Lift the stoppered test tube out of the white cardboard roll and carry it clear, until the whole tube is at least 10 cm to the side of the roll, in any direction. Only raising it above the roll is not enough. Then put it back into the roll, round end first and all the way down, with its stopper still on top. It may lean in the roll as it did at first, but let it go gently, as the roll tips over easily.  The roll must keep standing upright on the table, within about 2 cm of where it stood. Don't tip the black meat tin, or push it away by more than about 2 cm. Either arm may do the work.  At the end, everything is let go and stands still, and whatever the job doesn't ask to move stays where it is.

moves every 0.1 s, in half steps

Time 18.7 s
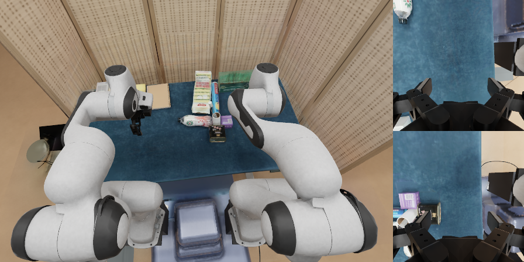C560 R556708381501600497504497400085e561621265 L434708379503600498502498400085e435622262

R481502522498486498474
R462504546495472495474
R460506547495470495475
R450512564491464495491
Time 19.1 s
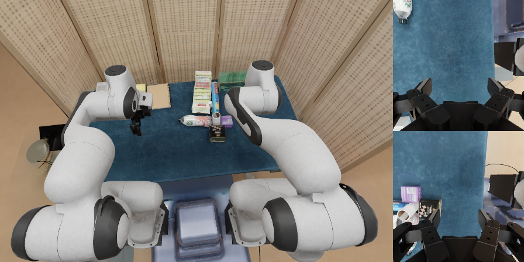C560 R552707384502600497514497401059e562620268 L434708379503600498502498400085e435622262

R446518576489458493500
R459518567489466493500
R456520575489462491500
R454520581489458491500
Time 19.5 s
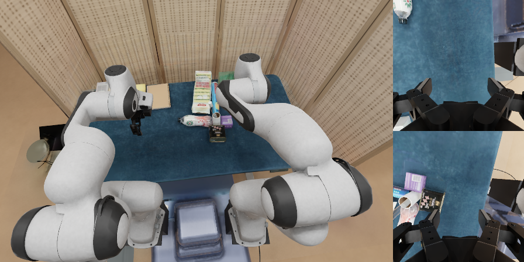C560 R545708392504600494531493405060e561616280 L434708379503600498502498400085e435622262

R463516568491464491500
R457518573491462491500
R454520577491458489500
R464516566491464491500
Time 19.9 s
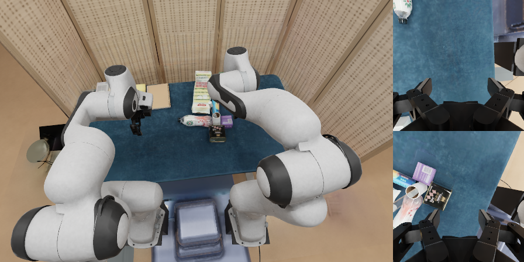C560 R538709401508599492547489412060e560614293 L434708379503600498502498400085e435622262

R457518571491460491500
R454520575489456491500
R464518562491464491500
R459520567489462489500
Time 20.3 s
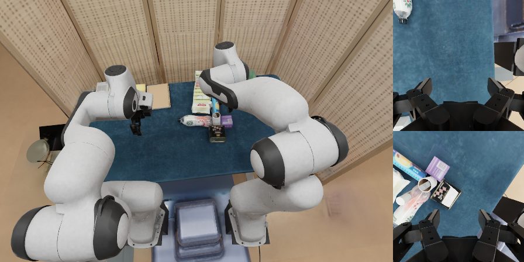C560 R532711409512599491562486423060e557614304 L434708379503600498502498400085e435622262

R457522571489458489500
R465518558489464489500
R460522565489462489500
R455526571487458488500
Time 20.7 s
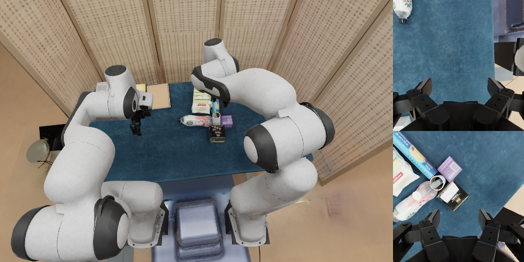C560 R525713418516598491574482435060e554615315 L434708379503600498502498400085e435622262

R464522560489466491500
R464528562489466491500
R468530559491466491500
R471528557491466489500
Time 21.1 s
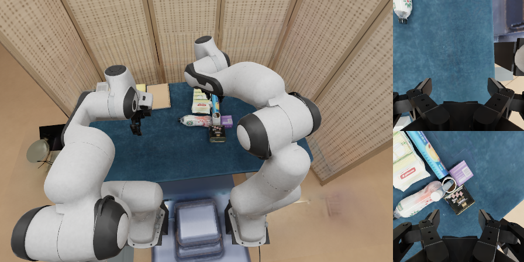C560 R520716425520598491583478449060e551618325 L434708379503600498502498400085e435622262

R476522543493474491500
R483526536493476491500
R490526529493478491500
R495528524493480491500
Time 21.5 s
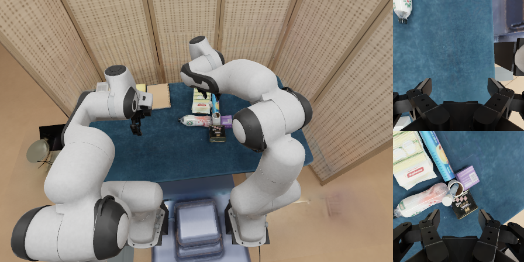C560 R517719430523597491588476459060e549620331 L434708379503600498502498400085e435622262

R495526522495482493500
R496524520495482493500
R496522520497484494500
R496522520497484494500
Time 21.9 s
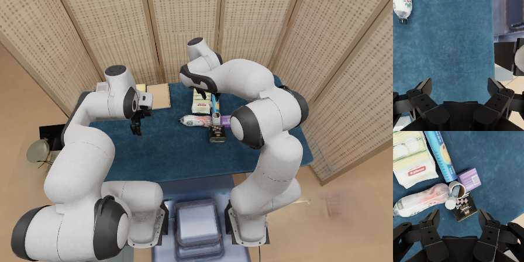C560 R516722431524597490590474465060e548622334 L434708379503600498502498400085e435622262

R496524520497484494500
R496520520499486494500
R498516518499490494500
R498512516500492496500
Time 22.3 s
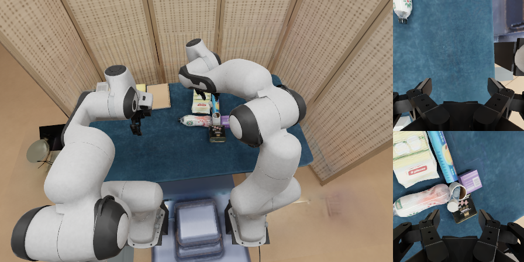C560 R516723432526596490591473468060e548623335 L434708379503600498502498400085e435622262

R498508514500494496500
R499508512500494496500
R499508512500494496500
R499508510
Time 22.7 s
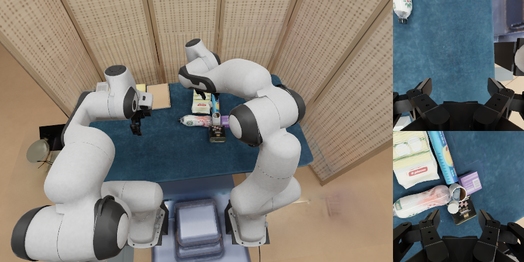C560 R516724433527596491591472470060e547623336 L434708379503600498502498400085e435622262

R499508508
R500504504
hold
hold
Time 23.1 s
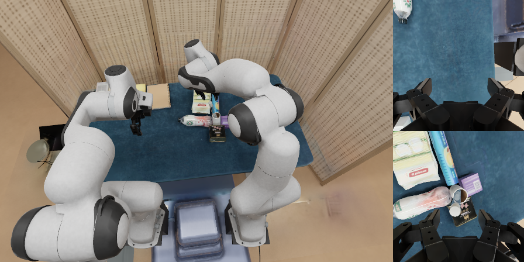C560 R515725434527596491591471471060e547624337 L434708379503600498502498400085e435622262

hold
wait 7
R507524493500500500491
R511546491502500500491
R514560488502500500491
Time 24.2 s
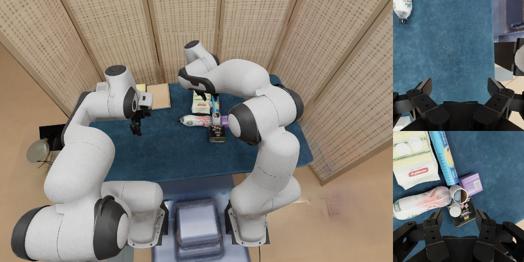C560 R516727433528596491591471472051e547624337 L434708379503600498502498400085e435622262

R515562490
R517556494
R516548498
R516542502
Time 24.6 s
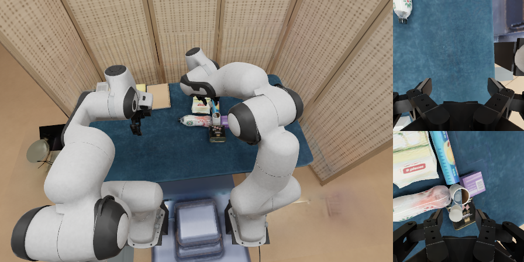C560 R517733432528596491592471473051e547624338 L434708379503600498502498400085e435622262

R516538504504506502500
R514534504504506500500
R514532504504506500500
R512532501504506500500
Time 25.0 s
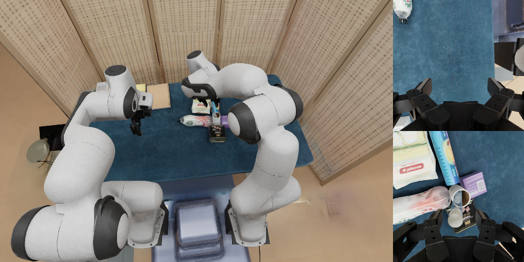C560 R518737431528596492592471473051e547624339 L434708379503600498502498400085e435622262

R512532503504506500500
R512528503502506500500
R510522503502506500500
R509518505502506500500
